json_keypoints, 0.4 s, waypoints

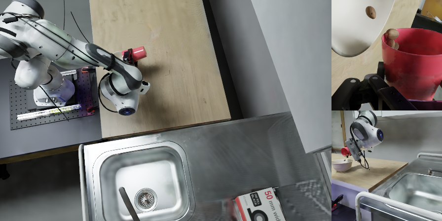R 426 8 141, 18 93 -33, -23 36 90, 67. Camera 456 -682 1342, 6 30 -95, 98 -19 0
{"arm": {"points": [405.1, -103.6, 180.8, 436.1, -8.2, 101.9, 416.4, 23.6, 180.6]}}

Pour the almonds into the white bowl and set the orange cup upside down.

{"arm": {"points": [381.7, -89.2, 179.0, 416.3, 10.6, 117.4, 393.0, 29.9, 153.6]}}
